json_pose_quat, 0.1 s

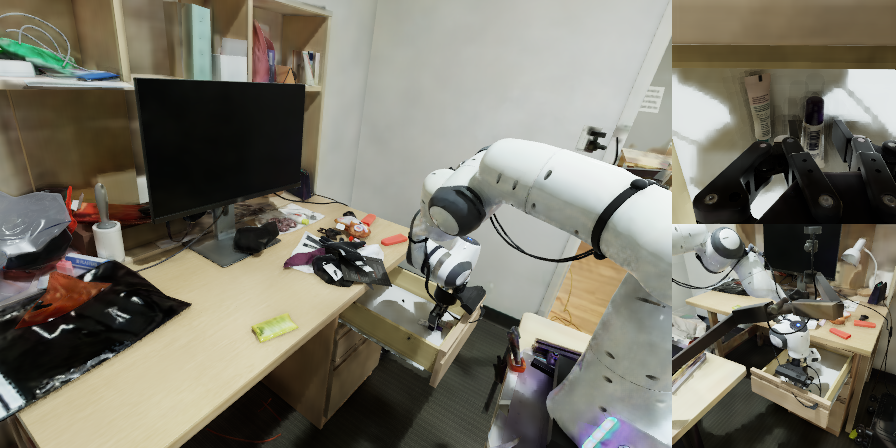R 362 -447 -193, 9 -1 -100, 7 100 0, 36. Camera 178 585 590, 47 -78 -42, -83 -55 10
{"arm": {"position": [0.362, -0.447, -0.193], "rotation": [0.044, 0.033, 0.998, -0.003], "gripper": 0.036}}

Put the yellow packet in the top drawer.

{"arm": {"position": [0.362, -0.447, -0.191], "rotation": [0.043, 0.034, 0.999, -0.002]}}
